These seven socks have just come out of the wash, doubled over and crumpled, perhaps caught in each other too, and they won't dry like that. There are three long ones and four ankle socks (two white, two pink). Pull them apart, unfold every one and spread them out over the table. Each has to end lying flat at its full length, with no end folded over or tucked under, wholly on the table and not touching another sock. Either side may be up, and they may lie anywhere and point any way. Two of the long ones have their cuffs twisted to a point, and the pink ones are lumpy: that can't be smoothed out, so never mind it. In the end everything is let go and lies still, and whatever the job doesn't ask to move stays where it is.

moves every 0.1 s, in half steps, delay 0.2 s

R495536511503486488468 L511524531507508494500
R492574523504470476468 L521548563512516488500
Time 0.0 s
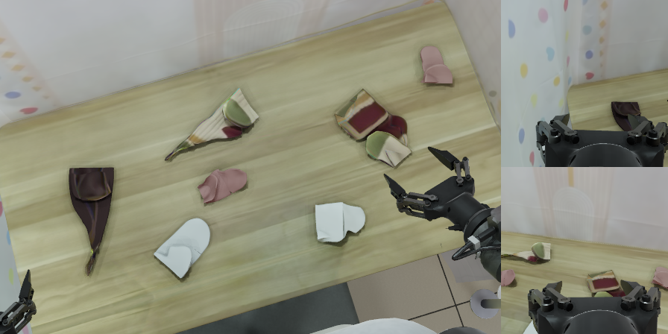C578 R561754311459561568586501551090e618680178 L398749265493557582600505505089e443706131

R488586528505458467477 L523566577513520484500
R483578530509452465493 L525568580516522483500e427542554
R486546529509446463500 L535564582513524484500e424540561
R489516526511442459500 L543560583511528485500
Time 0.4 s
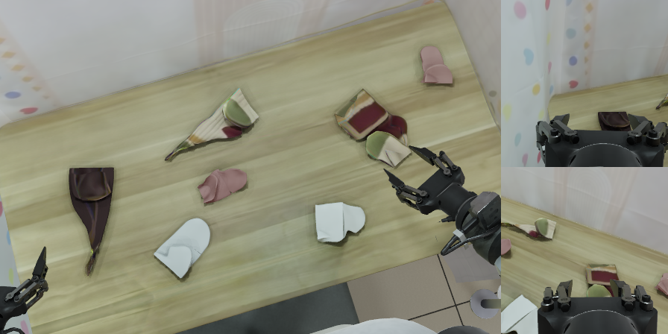C578 R561767314457567561571483568059e629681193 L403758279508548587600497493089e433714139

R498500530515436459500 L562540589513534486500
R503500528515432459500 L570532591511536489500
R521504533516430457500 L583522590508542492500
R526502535516428457500 L594516586506548496500
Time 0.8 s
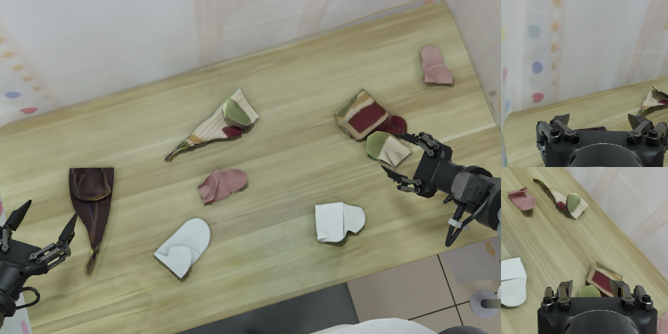C578 R561771320454574548528461588059e638676215 L414768297533538587595488470089e418723155

R540502543515428459500 L600508577504556500500
R544500549515428461500 L605506571503562503500
R556500563515428459500 L592504554496572514500
R555500569513428460500 L585506536491578520500
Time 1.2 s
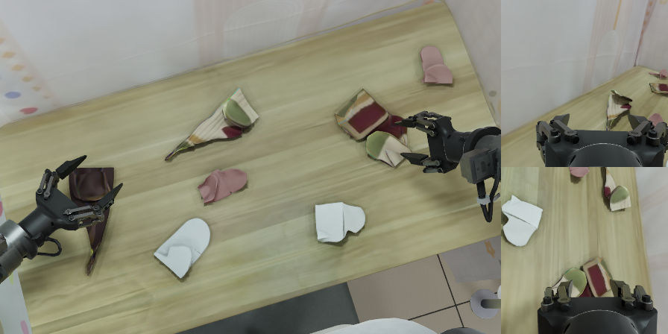C578 R568771326455582534475451584059e642669231 L432770312560533573579487440089e407729176

R557502585511430459500 L543502521490566524500
R557504596509432458500 L518504503487556525500
R550518608509436458500 L503504499489540521500e465450596
R543530614508438460500 L503500503494526515500e469452567
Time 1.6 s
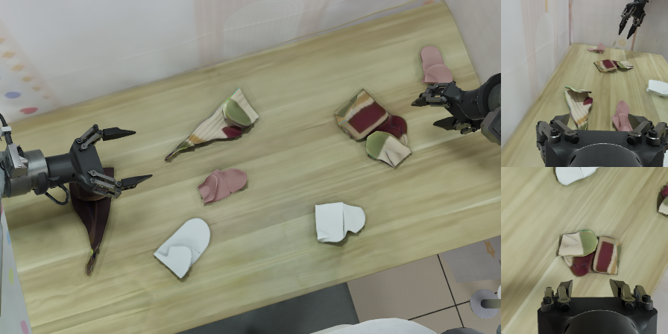C578 R582772343468593519420463546059e639664254 L448770320584547526534490407089e397726213

R531538605504444460500 L497506497496512509500
R524536602503450462500
R511532596502454466500 L496504498e481476505
R513524597504460465500 Le474470504
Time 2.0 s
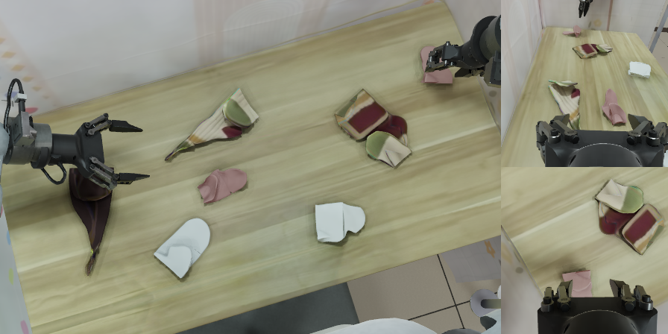C578 R590775364486598515402485510059e631659278 L449769321583555511520489403089e392720226

R505510561503476477500 L494504498
R496506516499492493500e472490525
hold
hold
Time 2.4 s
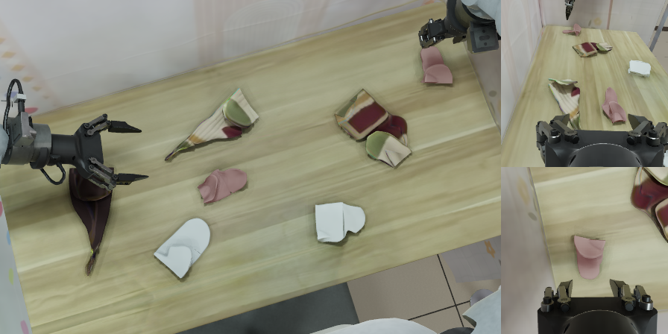C578 R591780381502599515401505484059e614652299 L448770320582556511520489403089e390717226

R498498504
hold
hold
hold
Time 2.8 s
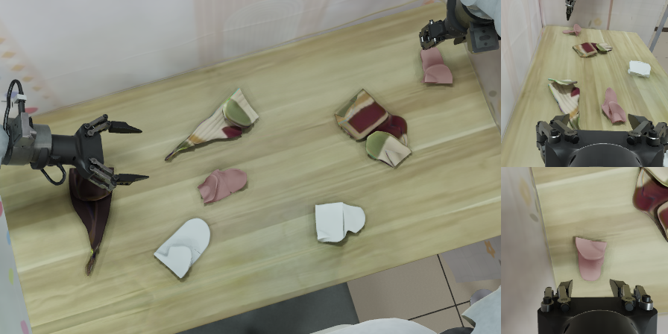C578 R592780381503599515401505484059e613652299 L449770320583555511520489403089e389716226

hold
hold
R503518499501500507500
R503538499501500513500
R517558492500500515500
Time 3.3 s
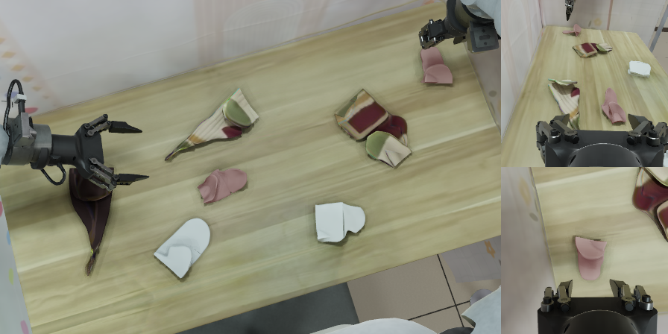C578 R591780381501599515401504483059e613652300 L449770320583555511520489403089e389716226

R518566493500500515500e482514516
R517562492498502506500e469508528
R515552496
R497536501
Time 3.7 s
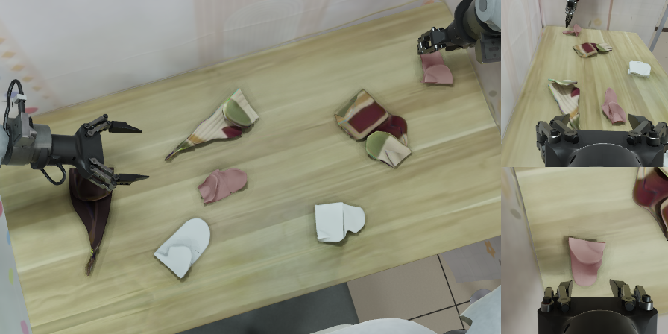C578 R592791382490598516402493484059e612656301 L449770320583555511520489403089e389716226

R501528498
R498514499
R499506497e488494508
Re491492507
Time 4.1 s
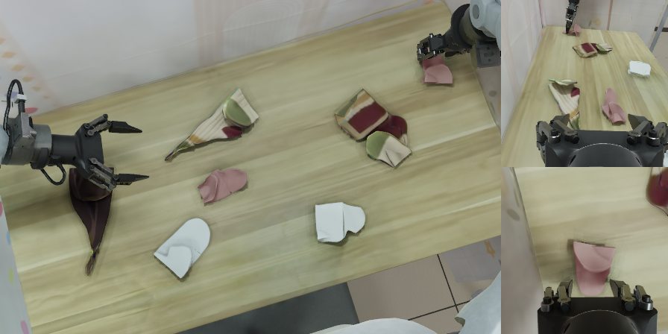C578 R593797382491598516402494483059e607658305 L449770320583555511520489403089e389716226

hold
hold
hold
hold
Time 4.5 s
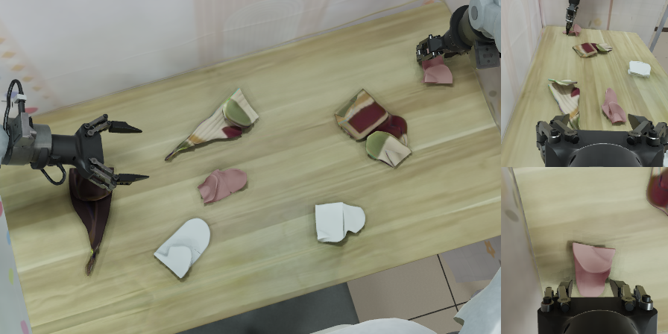C578 R593798382491598515402494483059e606658306 L449770320583555511520489403089e389716226

hold
R500502500500500500495
R500502500500500500495
R500502500500500500494
R501502498500500500494
R500502500500500500494
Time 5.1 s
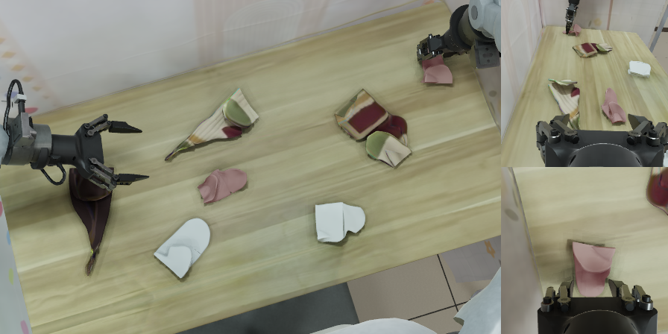C578 R593798382491598516402494483055e606658306 L449770320583555511520489403089e389716226

R498500499500500500494
R498500499500500500494
R500500500500500500494
R500500500500500500494
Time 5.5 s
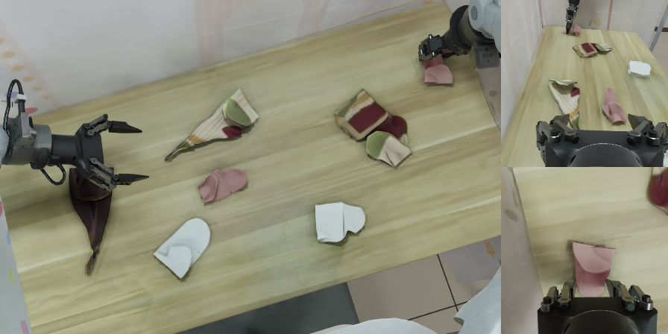C578 R593798382491598516402494483049e606658306 L449770320583555511520489403089e389716226

R500500500500500500494
R500500500500500500495
R500500500500500500514
R500502500500500500509
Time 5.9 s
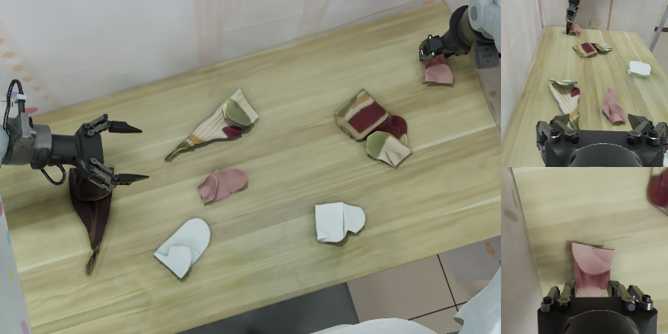C578 R592798382491598515402494483045e606658306 L449770320583555511520489403089e389716226

R500504500500500500506
R500506500
R500506500e482492512
R500500500
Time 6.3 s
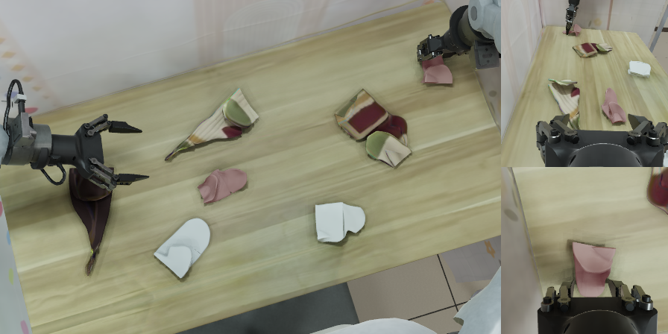C578 R593798382491598516402494483054e606658306 L449770320583555511520489403089e389716226

R500500500
hold
hold
hold
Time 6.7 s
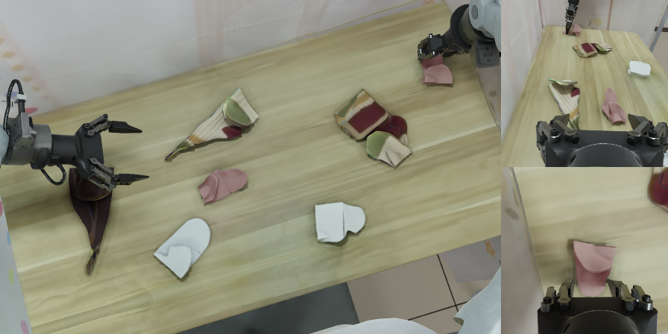C578 R593798382491598516402494484054e606658306 L449770320583555511520489403089e389716227

hold
R495486496499502497500 L497518492481508514460
R492472492495506496500 L496534483464516528460
R479472487493508497500 L496520490464518534460
R476480485491508496500e474472515 L489508489466516540460e489412597
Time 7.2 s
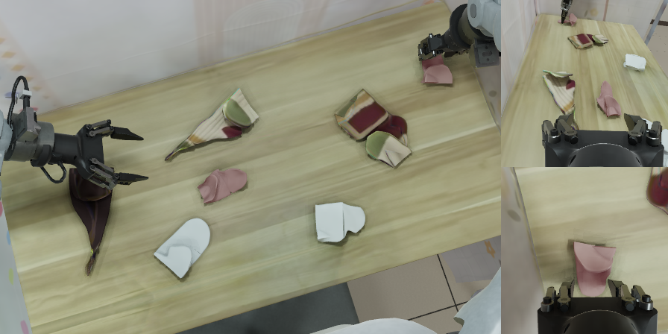C578 R593796381493599514401495485054e606657306 L448772319579562501517481403069e389713232

R473488482491508496500e462472523 L483502493470514544469e486392598
R484490487491508492500 L479504493474516545483
R492488483492506494500 L483504493480518552495
R496484483493504495500 L484504496487520560500
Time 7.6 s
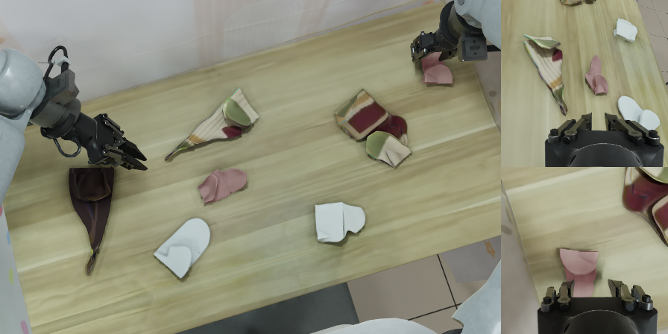C578 R589793378497600508400497492054e602652308 L447773317557579477514462408019e390698251

R499482476e491468501 L486500487499532563500
R497482472e494460498 L486500481506542561500e548414571
R499484467 L484498471516554555500e538416553
R498488464 L470498468521564552500
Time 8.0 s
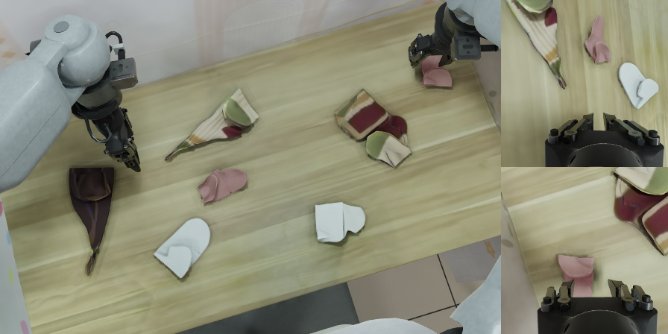C578 R588791374499600504400500496054e600649309 L444773316520592466516462409017e395682267

R498498458 L465498465522570540500
R498504454e504476491 L466500468522576529500
R500504454e498474495 L462500471520578519500e492428494
R500500459 L467500475517582512500e484428487
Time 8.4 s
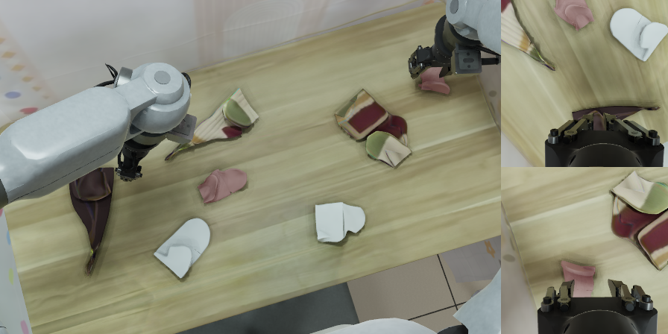C578 R587789368500600504400500495054e602644306 L440772312473595483485478404017e402666275

R479478456499480502500 L467500481514580504500
R464460446497460501500 L477506477508576497500
R445460435497442501500e488442486 L482520477505574493500
R436468427497430501500e472440495 L483532473502572490500e436488431
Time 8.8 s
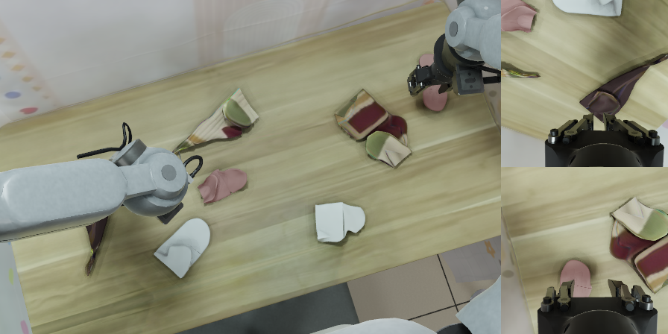C578 R585787358500600504401500484054e603638304 L433772310466592520429489430017e395653270

R435478418496424498500 L474538465498566488500e432490419
R432488419497424501500 L467538460494560489500
R446494433497436501500 L455532457492554492500
R463496449497450501500e464476508 L446526458492546494500
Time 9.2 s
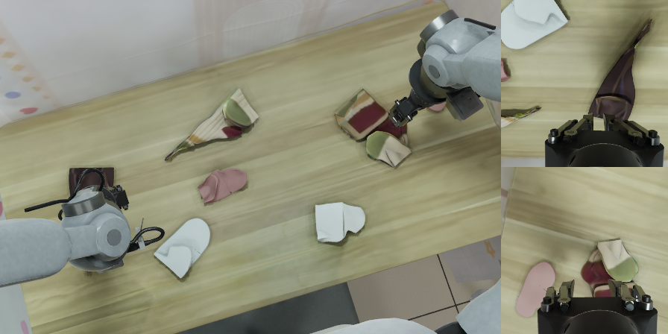C578 R573782346499600502418500443054e600629302 L431777306487593534405497470017e384649257

R482498477498474499500e473484508 L460514476494522499500
R498498490499492497500 L477504497e491500485
L498498506e494506493
L498500504
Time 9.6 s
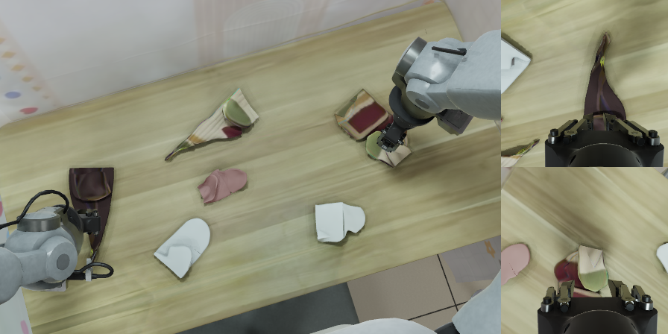C578 R563781336498600500443498418054e594625304 L424783298502595531400501502017e378644246

L498500504
L498500504
hold
hold
hold
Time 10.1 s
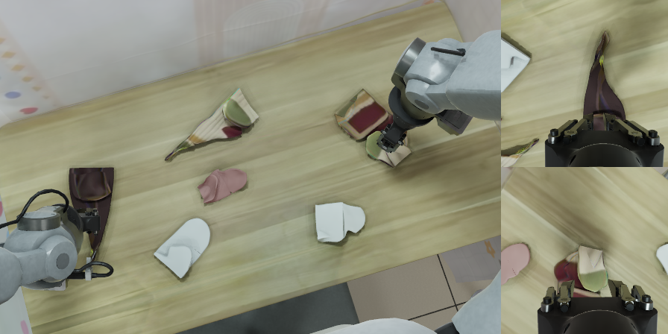C578 R563781336498600500444499417054e594624304 L424783299501595531400501502017e377645245

hold
R491508501479500508536 L495524507495500507500
R482516501459500515536 L489546515489498515500
R490520519455502513525 L490552518486496518500
R489522515452502515508 L492546518486496518500
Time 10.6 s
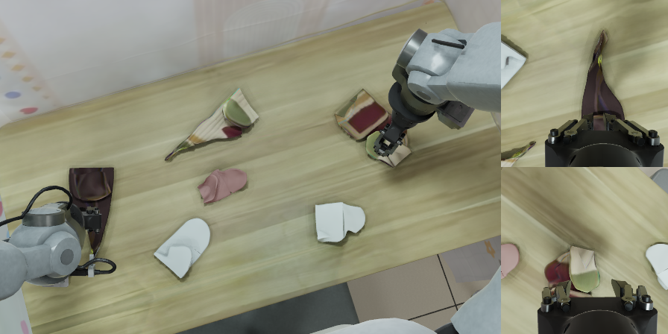C578 R561782334494600492444490418064e594625305 L423784299499596529400499502017e378646248

R499518513473500506500e441552540 L496528520492498508500
R506516511e464516519 L499512523501496498500
R501504498 L497496518502494494500
L499484517501494494500
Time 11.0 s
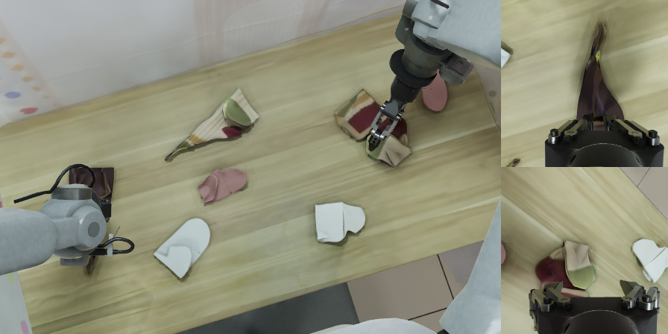C578 R559786337485592465446462425089e583637314 L422793303489597521401488501017e386652260

L498470525502494494500
L499462532502494494500e485484478
L500462537502496494500e487486479
L499464548502494494500
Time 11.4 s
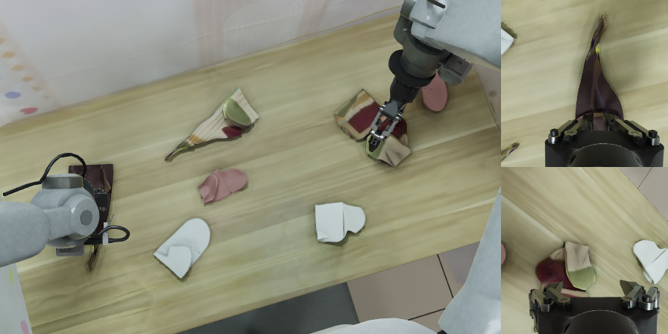C578 R559786337486592464446462425089e581637315 L422790307492597521400493496017e385650258

L497472558502494494500
L497478568502496494500
L496488570502494494500
Re490498502 L496494576504494495500
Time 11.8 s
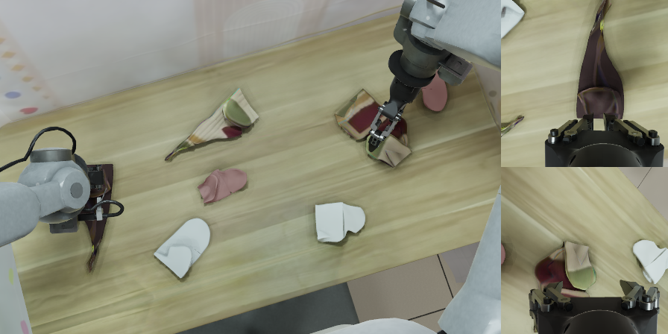C578 R559786337486592464446462425089e581637315 L422784317495598521400497493017e384648257

Re490498502 L500506567502494494500e508526517
L501510559502494494500e507530514
L499508532
L500502511
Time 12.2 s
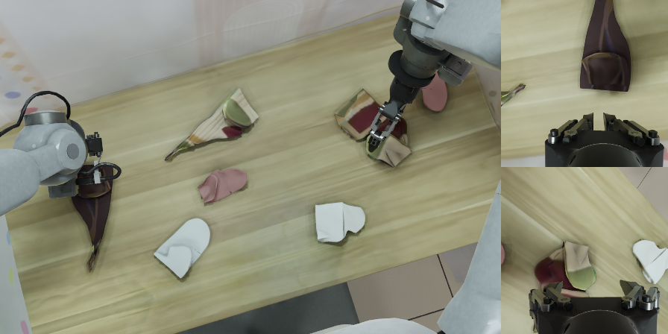C578 R559786336486592464446462425089e580637315 L421783329498597523401500490017e386650260

hold
hold
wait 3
R503510499489504511500 L503496488503518503540
R506520496479506524500 L502490475505534509540
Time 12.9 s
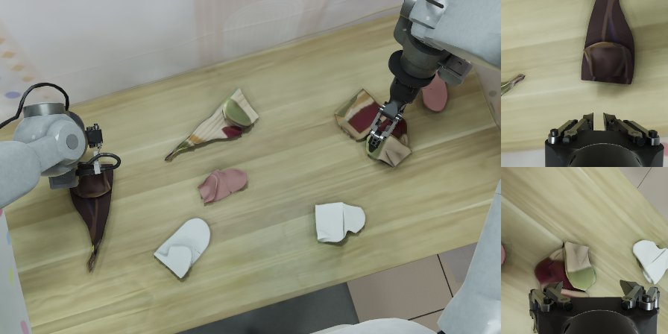C578 R559786336486592464446462425089e580638315 L421784333499597524401502488017e387652261

R519532497476508525500 L501488461507546514540
R518532493475508522500 L504486460510558517540
R510524491483506514500 L505488457512566523531e483476473
R507520490490504509500 L504488456515570526517e486476477
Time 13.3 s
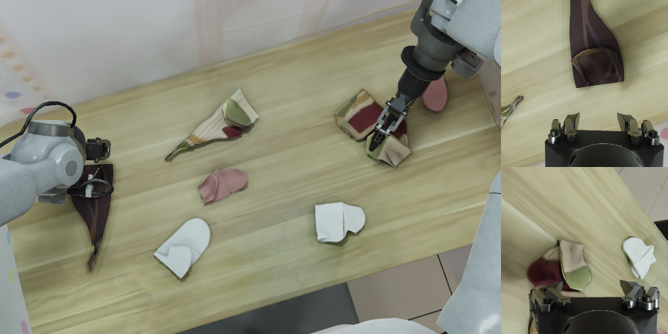C578 R558789336469582452451443434089e581649317 L422782329498596530402493517066e385648258

R492510488497502503500 L507492453514570528505
R491508485503502497500 L504492454513572531500
R490492483506500496500 L504496454513570536500
R498480484507500494500 L502500455513568536500
